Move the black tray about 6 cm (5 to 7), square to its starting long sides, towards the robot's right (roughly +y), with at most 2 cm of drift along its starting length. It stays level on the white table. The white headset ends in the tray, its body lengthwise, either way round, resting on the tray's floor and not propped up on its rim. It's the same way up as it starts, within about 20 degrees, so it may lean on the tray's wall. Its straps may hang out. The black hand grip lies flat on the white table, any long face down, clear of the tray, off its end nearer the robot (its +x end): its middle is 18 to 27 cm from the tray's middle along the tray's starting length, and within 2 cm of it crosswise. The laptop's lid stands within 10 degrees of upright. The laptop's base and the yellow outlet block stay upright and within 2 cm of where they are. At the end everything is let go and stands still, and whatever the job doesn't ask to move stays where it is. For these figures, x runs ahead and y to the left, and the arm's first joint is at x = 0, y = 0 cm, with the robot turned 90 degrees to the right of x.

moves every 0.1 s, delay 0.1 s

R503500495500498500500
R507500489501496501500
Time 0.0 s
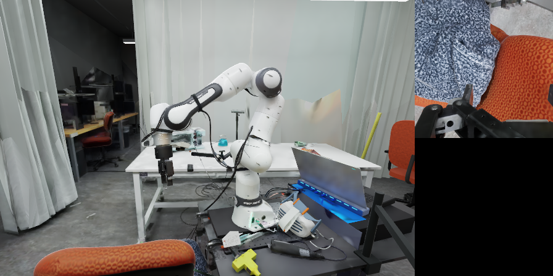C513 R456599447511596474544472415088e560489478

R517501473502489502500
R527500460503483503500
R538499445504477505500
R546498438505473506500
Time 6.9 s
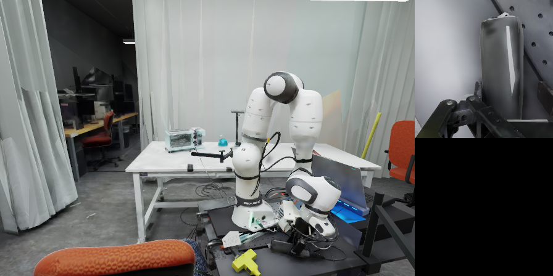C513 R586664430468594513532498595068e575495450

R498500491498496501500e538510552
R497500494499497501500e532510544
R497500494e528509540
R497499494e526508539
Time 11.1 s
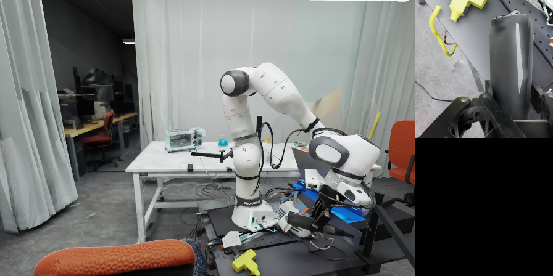C513 R592618407468594515542500591046e537489463

R497495496
R498496497
R499497499
hold
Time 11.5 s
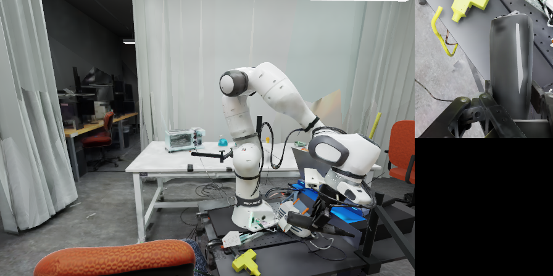C513 R591617406469594515542500591046e536489463

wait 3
R499502500
R499502500
R499502500
R499502500
R499502500
R499502500
R498501498e499500500
R495500495500502500490e499500501
R489498489500505499490e498500503
R481497483500509498490e497500505
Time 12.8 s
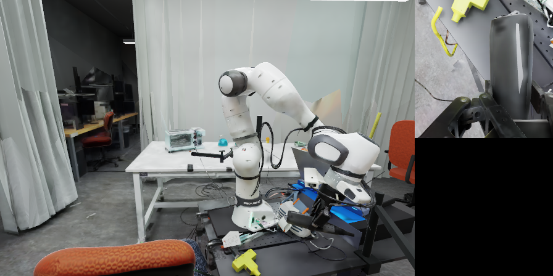C513 R590617406469594515543500590046e535489464

R473494477501512497490e495500507
R467491473501515495490e494501509
R461488470502518494490e494501511
R455486470502521492490e493501512
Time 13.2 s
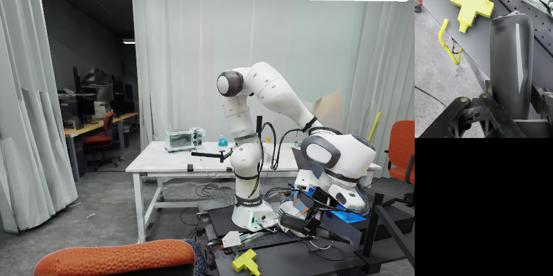C513 R581616400472594519554499584046e535489465

R448484471502524491490e494501514
R441482473502526490490e494501516
R434481476501527490490e496501518
R427479480501529489490e498501519
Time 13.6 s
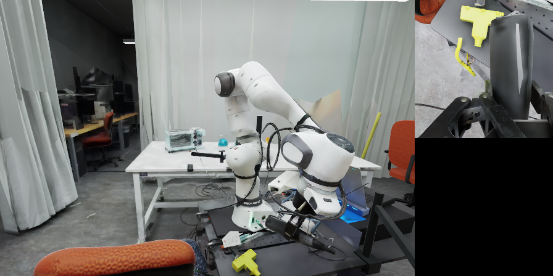C513 R563613391484595526572494569046e533489470

R421479485499530489490e500501520
R416478491498531488490e503501520
R412477499497532488490e506501521
R410476508495533489490e508501521
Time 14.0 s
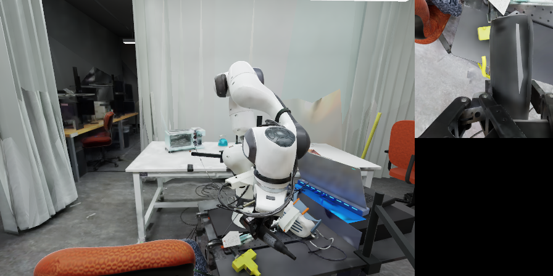C513 R536608386501596527589487543046e534489476

R409475516494533489490e511501521
R410475525493533490490e514501520
R412474534491532491490e516501518
R415474542490532492490e519501516
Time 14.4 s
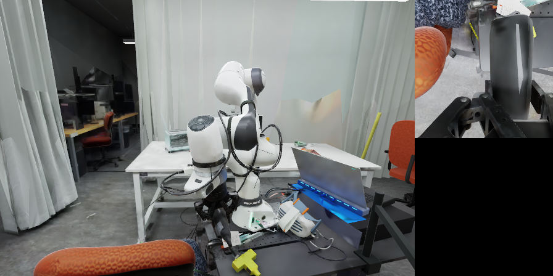C513 R506602393518597519597480511046e537490482

R420474549489531493490e520501514
R426475555489530494490e521501511
R433475559489529496490e521501508
R440476562489528497490e521501505
